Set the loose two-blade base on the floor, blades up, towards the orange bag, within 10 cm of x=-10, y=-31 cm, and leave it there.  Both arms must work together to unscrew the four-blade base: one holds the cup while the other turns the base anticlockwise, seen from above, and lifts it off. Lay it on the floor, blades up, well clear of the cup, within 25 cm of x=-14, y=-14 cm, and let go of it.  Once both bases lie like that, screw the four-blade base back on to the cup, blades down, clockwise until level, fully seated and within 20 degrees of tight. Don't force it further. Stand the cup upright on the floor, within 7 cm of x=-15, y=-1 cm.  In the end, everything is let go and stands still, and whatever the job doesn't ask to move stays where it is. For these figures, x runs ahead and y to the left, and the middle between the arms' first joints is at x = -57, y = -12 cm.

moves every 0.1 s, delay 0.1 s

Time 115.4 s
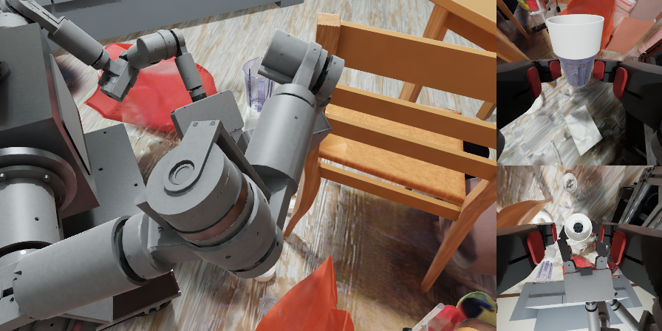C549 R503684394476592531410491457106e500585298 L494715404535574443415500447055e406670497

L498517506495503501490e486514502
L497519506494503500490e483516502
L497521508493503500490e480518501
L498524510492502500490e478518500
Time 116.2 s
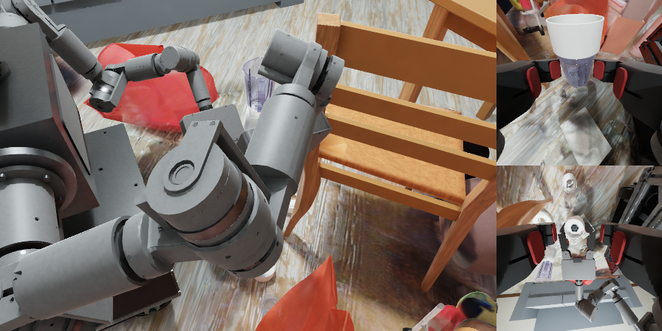C549 R503684394476592531410491457106e500585298 L493733413533561428412492453054e390683498

L498530525492496495490e470516498
L497531529493494495490e469515498
L495533532494493495490e469514497
L494535535496492495490e470512496
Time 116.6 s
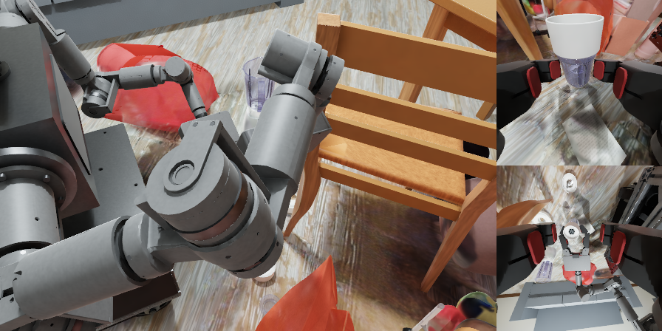C549 R503684394476592531410491457106e500585298 L492746424542550424414493449054e378690497

L492535538497491495490e470510496
L490536540499491495490e472509495
L488535540500491495490e474507495
L486534539501491496490e475506496
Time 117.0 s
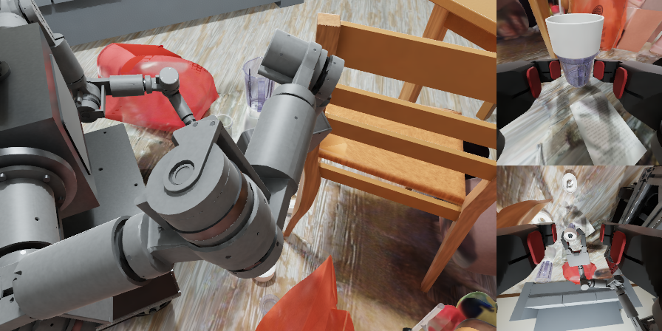C549 R503684394476592531410491457106e500585298 L488762442556544430422500437054e364694495

L486531537502491497490e477504496
L485529534502492498490e480503496
L485525530502493498490e483502497
L487520524502494498490e486502497
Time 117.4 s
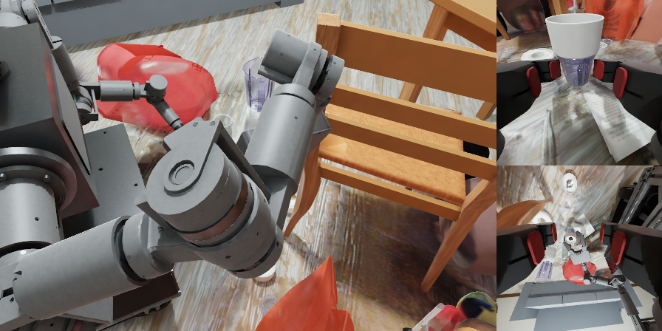C549 R503684394476592531410491457106e500585298 L482773455565543437429504430054e357696493

L490514517502496499490e490501498
L494508510e495500499
L498503504e499500500
hold
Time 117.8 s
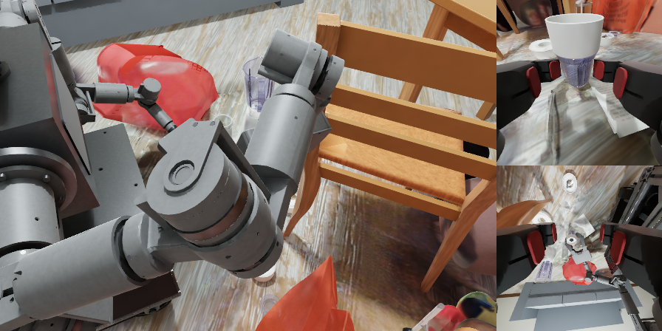C549 R503684394476592531410491457106e500585298 L479779462568544442433506426054e353696493

hold
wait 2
L500503500
L499506499
L499506499
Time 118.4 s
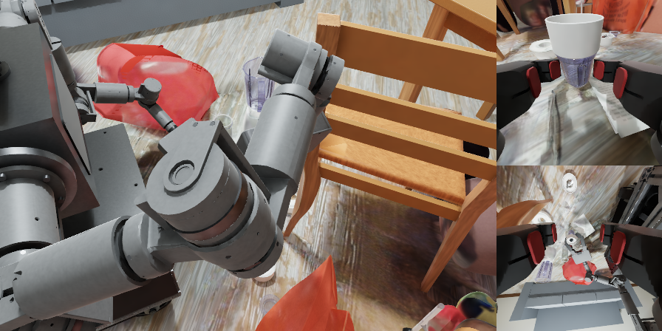C549 R503684394476592531410491457106e500585298 L479779462568544442433507426054e353696493

L499506500
L500505500
L500504500
L500502499500500500540
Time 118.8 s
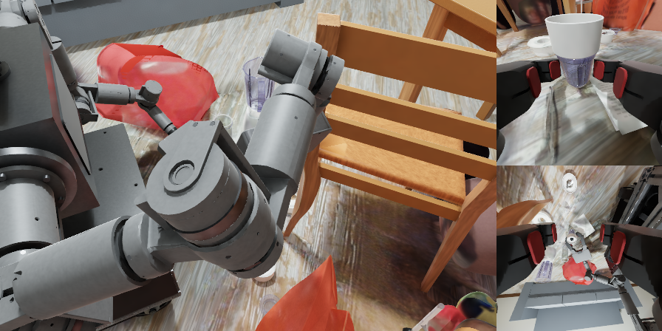C549 R503684394476592531410491457106e500585298 L478782462568544442433507426054e354696493

L501500500500500500540
L500500500500500500540
L500500500500500500518
L500500500500500501528
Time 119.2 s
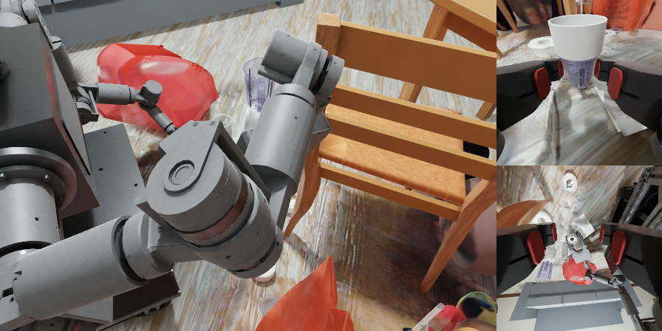C549 R503684394476592531410491457106e500585298 L479782462568544442433507426093e355696493

L500500500500500501506
hold
hold
hold
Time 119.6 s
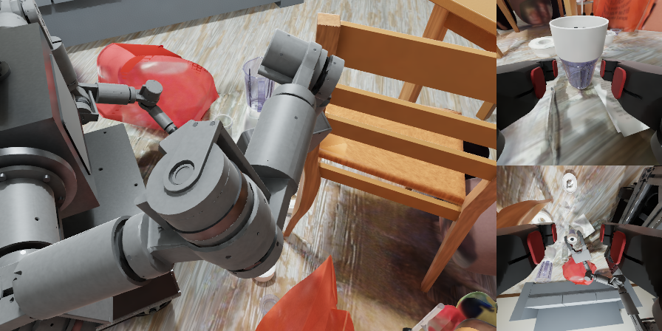C549 R503684394476592531410491457106e500585298 L479782462568544442433507426106e354696493

L497496502
L494493505
L489488509
L485484512
L480480515
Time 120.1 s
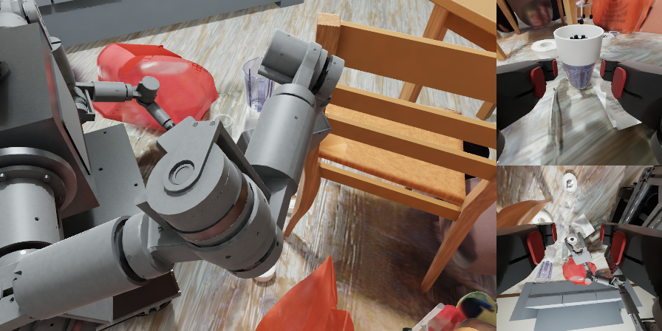C549 R503684394476592531410491457106e500585298 L476777464568544442433507426106e351696494

L478477517
L483482514
L488488509
L494494505
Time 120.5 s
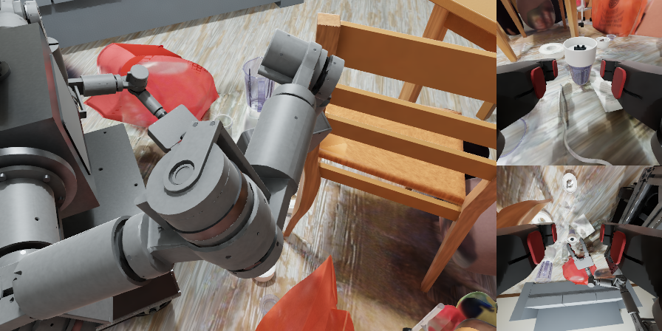C549 R503684394476592531410491457106e500585298 L469769471568544442433507426106e342695496

L498498501
hold
hold
hold
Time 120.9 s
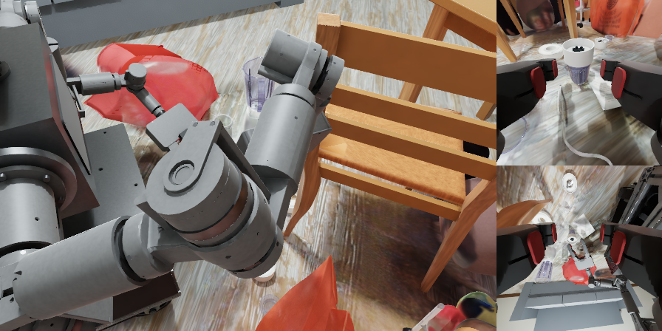C549 R503684394476592531410491457106e500585298 L468768471568544442432507427106e341695496

hold
hold
hold
hold
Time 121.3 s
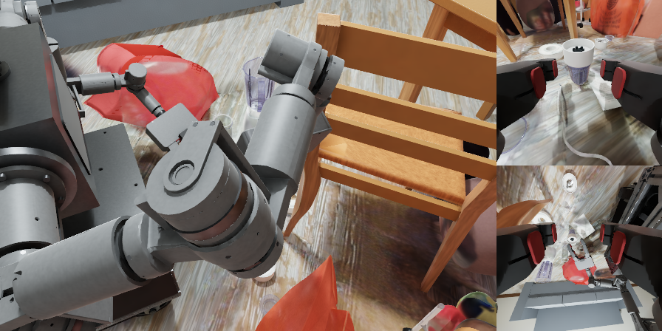C549 R503684394476592531410491457106e500585298 L468768471568544442433507426106e341695496

hold
hold
hold
hold
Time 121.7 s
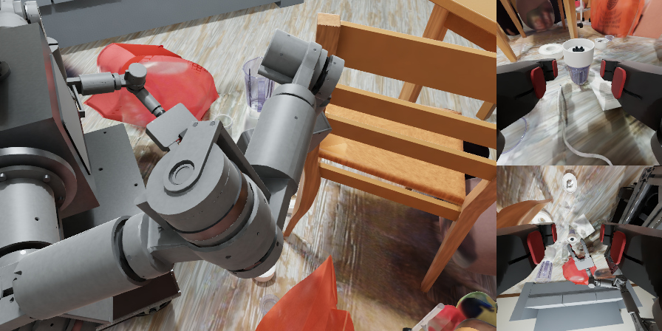C549 R503684394476592531410491457106e500585298 L468768471568544442433507426106e341695496

hold
hold
hold
hold
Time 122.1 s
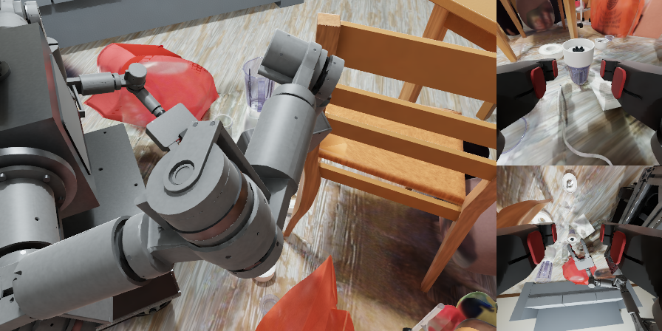C549 R503684394476592531410491457106e500585298 L468768471568544442433507426106e341695496

done
